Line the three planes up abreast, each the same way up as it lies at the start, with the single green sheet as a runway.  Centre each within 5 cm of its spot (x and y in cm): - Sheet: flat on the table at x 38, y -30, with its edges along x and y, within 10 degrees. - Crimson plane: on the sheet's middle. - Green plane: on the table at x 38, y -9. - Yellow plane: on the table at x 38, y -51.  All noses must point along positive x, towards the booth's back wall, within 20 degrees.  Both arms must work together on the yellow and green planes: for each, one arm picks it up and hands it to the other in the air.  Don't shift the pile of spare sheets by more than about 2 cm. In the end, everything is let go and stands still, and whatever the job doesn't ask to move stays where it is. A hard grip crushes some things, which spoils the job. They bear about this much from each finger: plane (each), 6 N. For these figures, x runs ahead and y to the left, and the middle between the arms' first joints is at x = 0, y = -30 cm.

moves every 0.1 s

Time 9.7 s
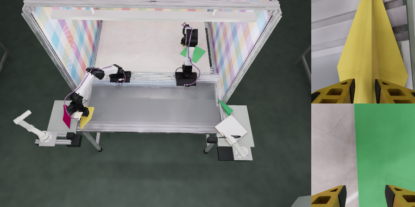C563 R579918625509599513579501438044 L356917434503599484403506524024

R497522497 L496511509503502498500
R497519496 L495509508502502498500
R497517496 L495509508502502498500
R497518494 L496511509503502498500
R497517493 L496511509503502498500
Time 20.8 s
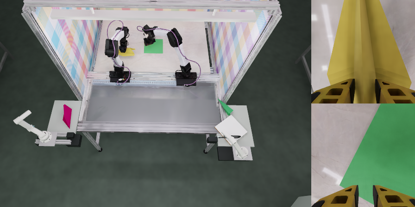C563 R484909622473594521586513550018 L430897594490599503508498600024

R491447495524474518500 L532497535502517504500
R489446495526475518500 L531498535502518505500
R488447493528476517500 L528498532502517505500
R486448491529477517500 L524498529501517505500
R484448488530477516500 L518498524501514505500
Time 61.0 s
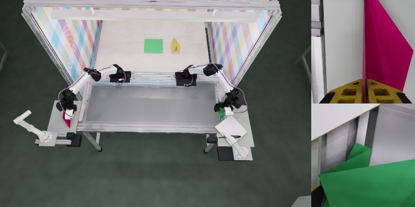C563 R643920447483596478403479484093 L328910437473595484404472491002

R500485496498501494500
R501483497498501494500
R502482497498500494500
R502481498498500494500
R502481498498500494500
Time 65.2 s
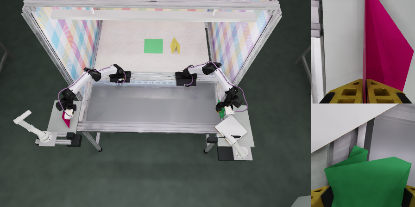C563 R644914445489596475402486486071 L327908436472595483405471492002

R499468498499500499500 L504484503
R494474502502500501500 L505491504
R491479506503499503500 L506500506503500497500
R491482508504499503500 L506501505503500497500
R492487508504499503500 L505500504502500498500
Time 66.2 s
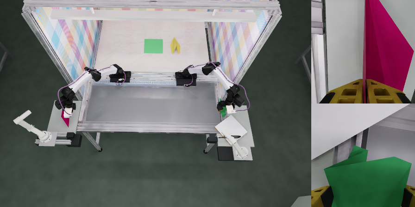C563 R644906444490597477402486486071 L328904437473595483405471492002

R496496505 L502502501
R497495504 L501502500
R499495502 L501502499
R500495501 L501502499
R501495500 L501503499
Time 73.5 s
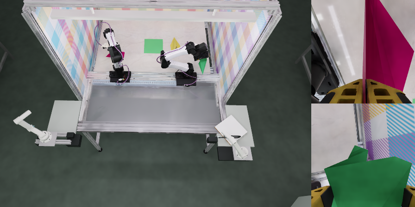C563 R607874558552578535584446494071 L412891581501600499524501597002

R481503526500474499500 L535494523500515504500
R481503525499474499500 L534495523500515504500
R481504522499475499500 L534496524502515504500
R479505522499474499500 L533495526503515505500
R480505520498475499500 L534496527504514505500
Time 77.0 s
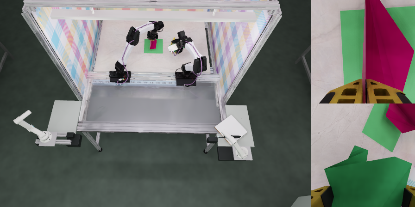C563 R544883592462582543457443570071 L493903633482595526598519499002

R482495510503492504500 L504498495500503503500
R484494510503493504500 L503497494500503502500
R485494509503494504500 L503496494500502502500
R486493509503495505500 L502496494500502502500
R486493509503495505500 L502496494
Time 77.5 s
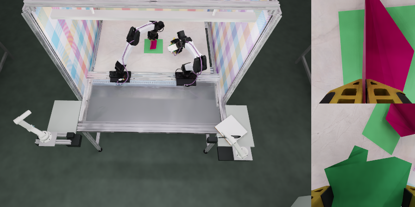C563 R543884593461582543455443569071 L493903633482595526598520497002

R486493508503496505500 L502497495
R488494508502497504500 L501497496
R492494506502498503500 L499497499
R496495504 L499498500
R498496501
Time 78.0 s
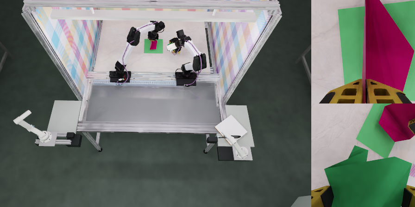C563 R540883595457580542455441567071 L494902632480594527598521496002

R500498500
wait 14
L501505499500500501500
L502510497499500502500
L503519495498500503500
L504527493497500505500
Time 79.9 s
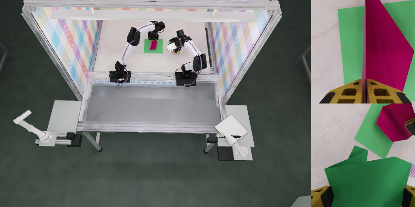C563 R540882595456579543455440566071 L494903631480594526597522495002

L503529493496499505500
L502528494497499505500
L501520496498498503500
L500513497
L501509498
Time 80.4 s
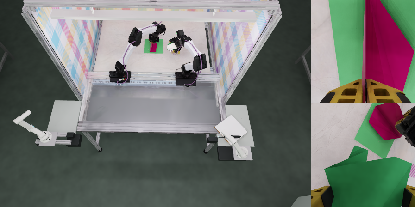C563 R540882595456579543455440566071 L494909630476594523596526494002

L501509498
L501509498500499501539
L501509498500499501539
L501507498500499501522
L502504498
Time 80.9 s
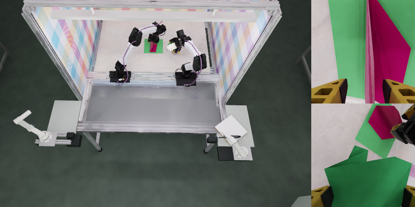C563 R540883595457580542455440566071 L494910630475594523596527495041

L503494498501500499500
L504483498502500498500
L507470495502500496500
L510457493503501494500
L512450487500504489500
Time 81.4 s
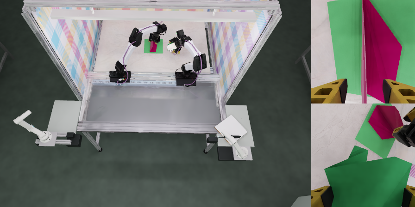C563 R540883595457580542455440566071 L497906629477594525597525494041

L513447480497507486500
L515445473494510481500
L518443470493514477500
L521447467492517475500
L521455464491519475500
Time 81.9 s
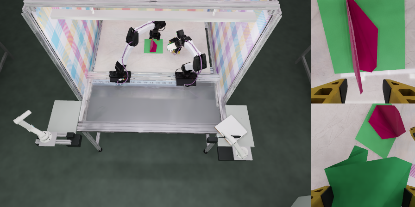C563 R540883595457580542455440566071 L502891622498598520599505484041

L523464464491520475486
L526468466491520474486
L529467468492520472492
L530465469493520470500
L530464469494519469500
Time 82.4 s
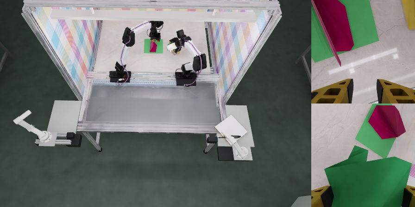C563 R540883595457580542455440566071 L507885611522598505593481468028

L530463470494519468500
L531463472494518467500
L531463473494517466500
L530463474494516467500
L529462476495515468500
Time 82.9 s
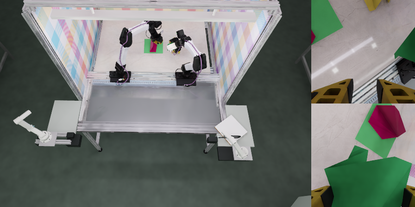C563 R540883595457580542455440566071 L515881600546588488579454460028

L525463480497513471500
L522464482498512473500
L518465484499511476500
L516466487500510477500
L514467488501509479500
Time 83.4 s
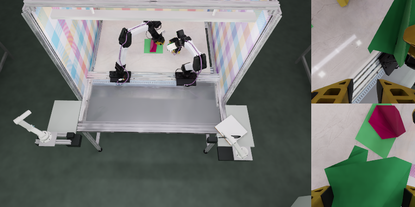C563 R540883595457580542455440566071 L520878596558578478567439459028

L512468488501509480500
L511467488501509480500
L510467489502508481500
L508468490502507483500
L507469492503507484500
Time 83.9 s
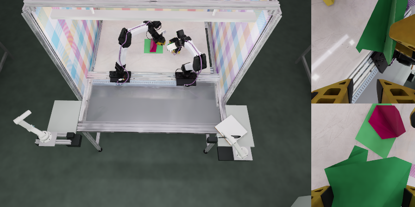C563 R540883595457580542455440566071 L522876594563573474561432459028

L506470493503506485500
L505472493503506486500
L504473493504505487500
L503473494504505487500
L503475495503504489500
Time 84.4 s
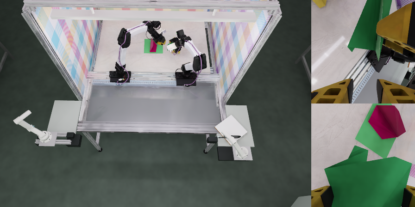C563 R540883595457580542455440566071 L523873593568569473555429456028

L503481497502504492500
L502492498501502496500
hold
hold
L500502501
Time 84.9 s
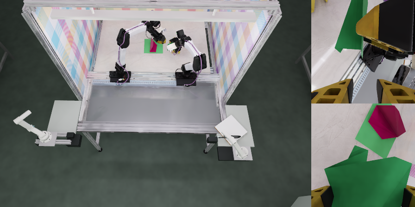C563 R540883595457580542455440566071 L524869592571565473549426453028

L500502501
L500502501
L499502501
L499502501
L500502501
L500502500
L500502500
L499502501
L499502501
L500502501
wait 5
L503504500500499500500
L506507499501498499500
L513512497502497498500
L519515495503496497500
L524512493504496496500
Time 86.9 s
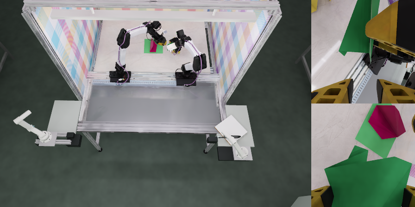C563 R540883595457580542455440566071 L526874591571566474551427454028

L524507496504496495500
L519501500504496494500
L516501502503497495500
L513503501503497496500
L512502499502498497500
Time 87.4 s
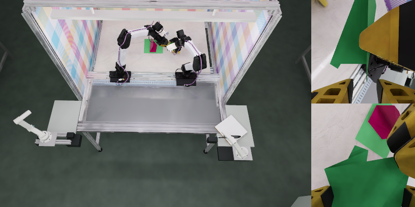C563 R540883595457580542455440566071 L531877590574564479550427454028

L511505498
L510506498
L509506499
L508509498
L508511498
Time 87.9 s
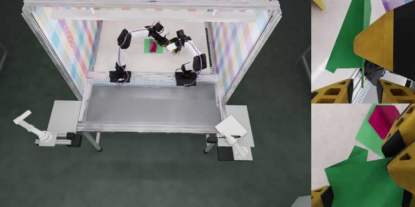C563 R540883595457580542455440566071 L533877590575563480549427453028

L507512498
L507512499
L506511499
L506510499
L505511499
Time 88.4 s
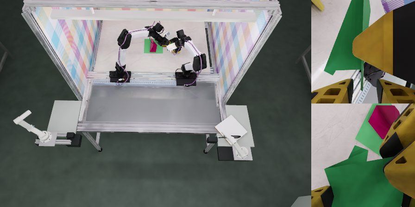C563 R540883595457580542455440566071 L534877590575563480549427453028

L505511498
L504510498
L503507499
L502502501
hold
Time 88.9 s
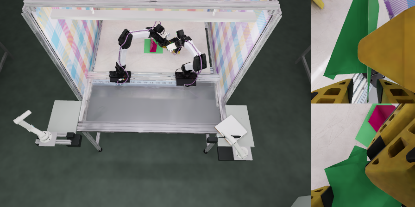C563 R540883595457580542455440566071 L535880589575563480549427453028

hold
hold
hold
L499499500500500500477
L499499500500500500477
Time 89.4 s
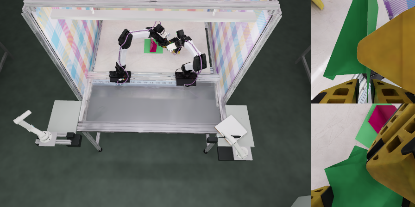C563 R540883595457580542455440566071 L535880589575563480549426453008

L499499500500500500490
hold
hold
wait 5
R500500500500500500518
R500500500500500500518
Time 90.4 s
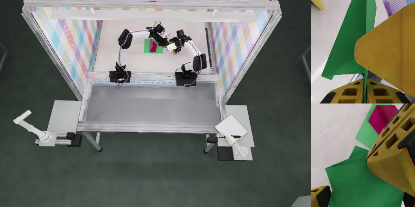C563 R540883595457580542455440566083 L535880589575563480549427453002

R501498499500500500510
R502497499
R508490496
R514484493499501501500
R523479489496504502500
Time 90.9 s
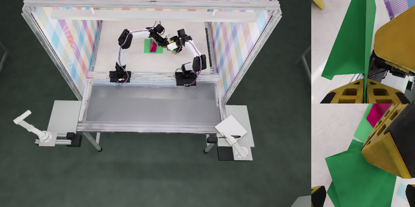C563 R543879595458579545457439567088 L535880589575563480550427453002

R529479484493506503500
R530482480490507505500 L495498500500500497500
R528486476488507507500 L489497501500498495500
R521490476488506508505 L478494503500496490500
R514492477489504509505 L471482508502494484500
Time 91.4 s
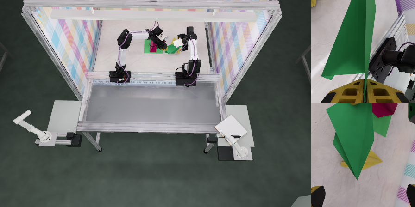C563 R557870592462580547472442577092 L529887588573565480554427458002

R505495480491501509500 L468469514505492477500
R501497483493500508500 L470464516506492473500
R497500486495498507500 L471466515507493472500
R495500489496498505500 L472468515507493472500
R495500492497498504500 L471469514508493473500
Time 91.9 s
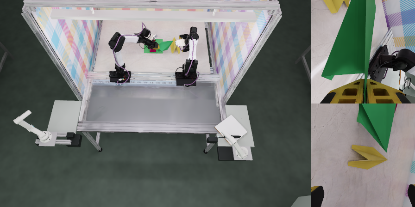C563 R559868589460580545478444580093 L511886593587549492544417467002

R495500494498498504500 L470468514509493473500
R495500495498498504500 L469467513510493475500
R495500495498498503500 L468467513511494476500
R496500496498498503500 L466469511512493478500
R498501497 L465472510512493480500
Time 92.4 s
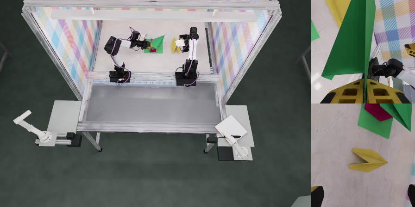C563 R558868588457579543478445580093 L495885598595531508532409472001

R499500498 L464475510511493483500
L464476511510492485500
L464480512509491488500
L464485511507490491500
L465490513505489493500
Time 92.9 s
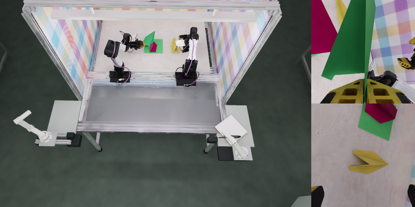C563 R557868587455579542478445580093 L479885604595520526526406477001

L466494514502488496500
L467498516500488498500
L467501516498487499500
L467508515494487501500
L467515513490487501500
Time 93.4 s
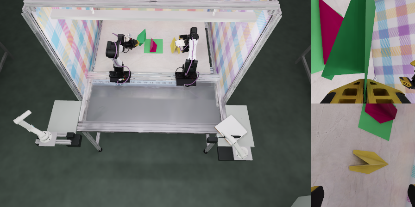C563 R557868587455579542478445580093 L465888612587522543529405489001

L468520512488487502500
L467524512487487503500
L468529511485487504500
L468531511485487506500
L471531510487489506500
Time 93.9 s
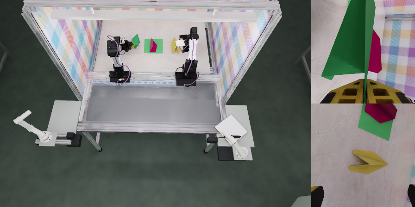C563 R558868587456579542478445580093 L453899614578535552531406517001

L474529510490491506500
L480525509494494506500
L485521508497496505500
L491513508502498505500
L493508508504499504500
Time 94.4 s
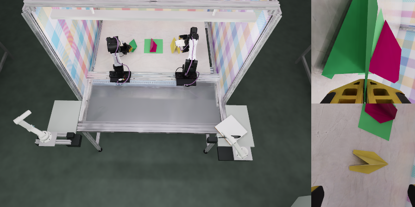C563 R558868587456579542478445580093 L447910615573545552533411531002

L494503509505499504500
L494502507504499503500
L495501506503499503526
L495501505503499503526
L496500505503499503515
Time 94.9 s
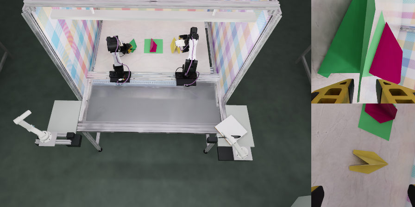C563 R558868587456579542478445580093 L447911616572545553534411531026

L496500505503500502500
L492497502503500502500
L489495499503501502500
L483489493503501502500
L481483487502503501500
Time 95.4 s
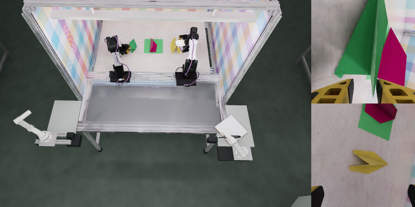C563 R558868587456579542478445580093 L441912615568548555535412532027

L481473483503504500500
L484468481503506498500
L495475482501507497500
L501476481500507496500
L504476482500506495500
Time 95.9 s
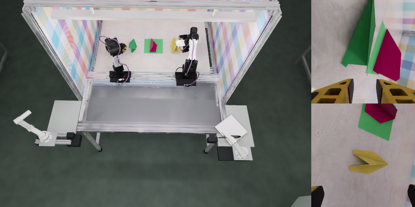C563 R558868587456579542478445580093 L433905611567549556538413531027

L502472485501504495500
L502473490502504495500
L505475491502504495540
L506477492502504495540
L506477493502503496540
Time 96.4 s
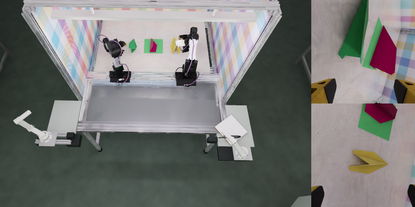C563 R558868587456579542478445580093 L432901608568548555538412530071

L505476495503503496527
L504478496503502496518
L504478497503502496505
L505478496502502496500
L505479497503502496500
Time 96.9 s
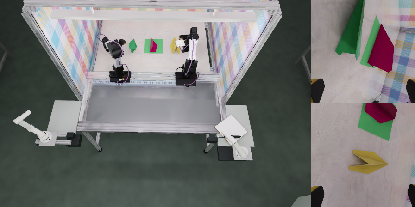C563 R558868587456579542478445580093 L431898607569548555538412530093

L505481498503502496500
L505484498503502496500
L505484499503502496500
L505484499503502497500
L505484500503502497500
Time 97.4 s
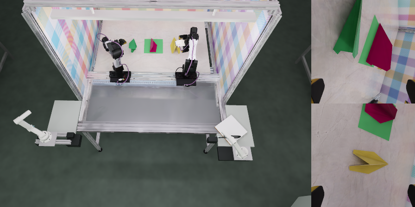C563 R558868587456579542478445580093 L431896607569547554537412530093

L504486500503502497500
L504491499502501498500
L503497499
L502499499
hold
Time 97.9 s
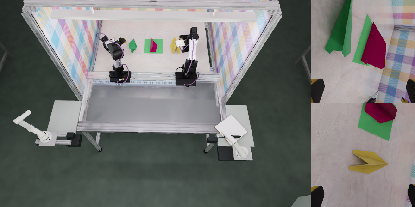C563 R558868587456579542478445580093 L432893607571544555536410526093

L501502499
L501502499
L500502499
L500502499
L500502499
L500502499
L500502499
L500502499
L501502499
L500502499
L500502499
L500502499
L501502499
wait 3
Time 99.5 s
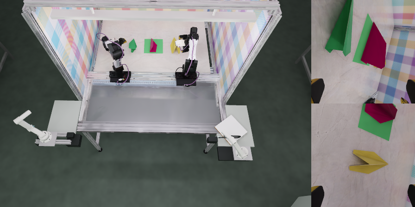C563 R558868587456579542478445580093 L432893607571544555535410527093

hold
hold
hold
hold
hold
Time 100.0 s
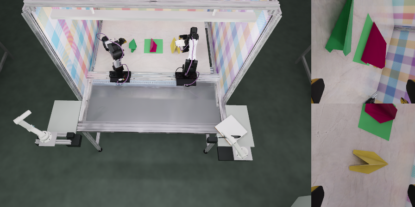C563 R558868587456579542478445580093 L432893607571544555535410528093

hold
hold
hold
hold
hold
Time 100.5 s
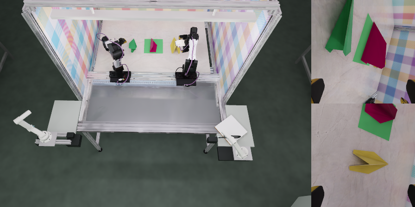C563 R558868587456579542478445580093 L432893607571544555535410528093

done
